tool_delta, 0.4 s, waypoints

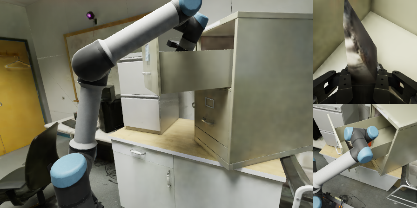R 77 49 813, -42 84 35, 64 1 77, 35. Camera 563, -1 23 97, 100 6 0

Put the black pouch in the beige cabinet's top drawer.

R502500497500499500529
